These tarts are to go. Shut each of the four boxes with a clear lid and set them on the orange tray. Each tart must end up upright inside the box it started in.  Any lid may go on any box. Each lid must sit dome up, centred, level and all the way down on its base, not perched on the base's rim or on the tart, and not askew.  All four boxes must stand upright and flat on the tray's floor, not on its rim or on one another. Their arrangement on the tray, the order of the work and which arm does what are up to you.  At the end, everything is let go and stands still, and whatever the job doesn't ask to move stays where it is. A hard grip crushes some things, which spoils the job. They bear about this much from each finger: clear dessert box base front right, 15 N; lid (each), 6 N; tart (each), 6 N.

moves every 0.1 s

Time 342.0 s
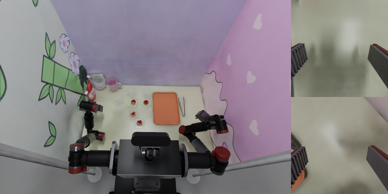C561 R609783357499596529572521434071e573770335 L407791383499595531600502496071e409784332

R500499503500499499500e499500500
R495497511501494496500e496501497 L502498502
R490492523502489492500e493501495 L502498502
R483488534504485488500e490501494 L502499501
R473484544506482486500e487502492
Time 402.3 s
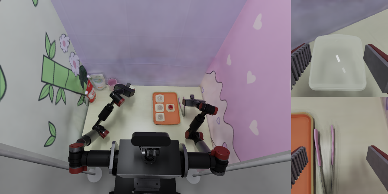C561 R592777399502581558600500496070e585781330 L475783432533571562588502452060e419776341

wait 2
L509500496500503500500
L518500492500506500500
L534499486500512500500
L547499480500517500500
L552499478500519500500
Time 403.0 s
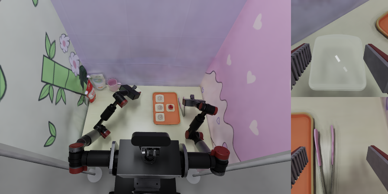C561 R592777399502581558600500496070e585781330 L491783424545571554576502435060e422775342

L553499477500519500500
L554498477500519500500
L554498476500519500500
L554498476500519499500
L553498477500519499500
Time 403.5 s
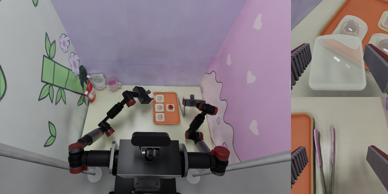C561 R592777399502581558600500496070e585781330 L520783411561571534547502412060e432769345

L554497477500519500500
L554498477499519500500
L553498476499519500500
L553498476500519500500
L549500479500517499500
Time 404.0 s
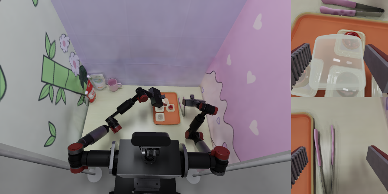C561 R592777399502581558600500496070e585781330 L549783398569572509512501401060e446756348

L541505482500514500500
L524511489500508500500
L509518496
L503512499
L500503499
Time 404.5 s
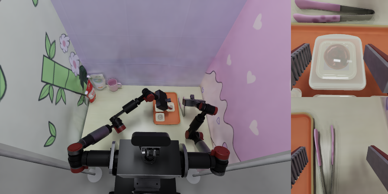C561 R592777399502581558600500496070e585781330 L558789394570572502502500400060e454751347

Le497497503
Le498497503
hold
hold
hold
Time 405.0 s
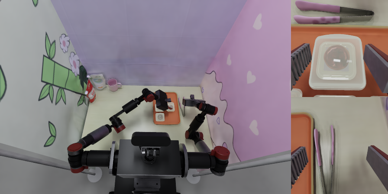C561 R592777399502581558600500496070e585781330 L558789394570571502502501400060e453751347

hold
L503503502500501500500
L506505502
L504511501500501500500
L503516501
L502513501
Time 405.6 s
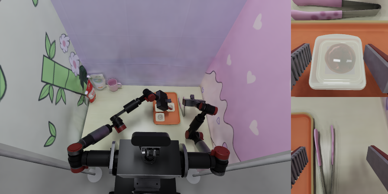C561 R592777399502581558600500496070e585781330 L559794395570572502501501400060e455749347

L501510500e497497503
L500505500e496497504
hold
hold
hold
hold
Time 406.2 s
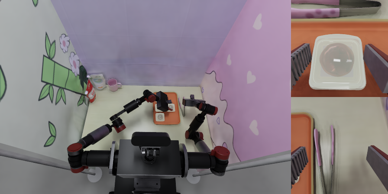C561 R592777399502581558600500496070e585781330 L560795394570571501500501400060e454749348

L500500500500500500510
L501500500500500500510
L500487500500500500505
L499475500
L477470499
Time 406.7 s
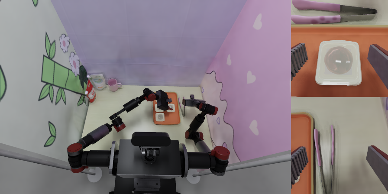C561 R592777399502581558600500496070e585781330 L558788394570571501500501400070e451748349

L456468498
L441478498e447520512
L430488498e441522509
L430489497
L430491497
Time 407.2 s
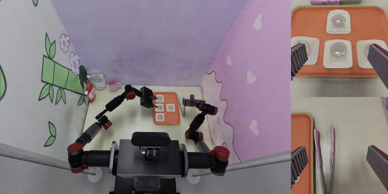C561 R592777399502581558600500496070e585781330 L525777393570571501500501400070e426758354

L448493498
L466496500
L484498500
L495500501
hold
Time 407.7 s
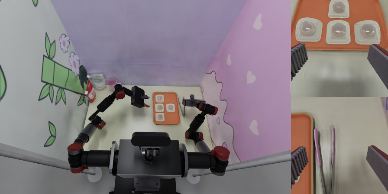C561 R592777399502581558600500496070e585781330 L512776393570571502501501400070e415760353

hold
hold
hold
hold
hold
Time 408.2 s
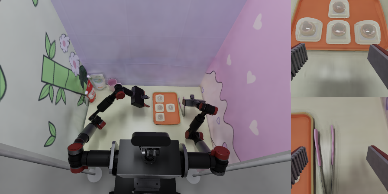C561 R592777399502581558600500496070e585781330 L512776393570572502501501400070e415760353

hold
hold
hold
hold
hold
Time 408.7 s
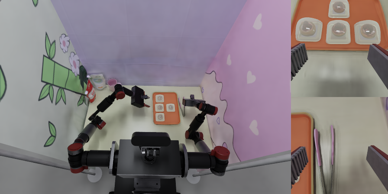C561 R592777399502581558600500496070e585781330 L512776393570572502501501400070e415760353

done
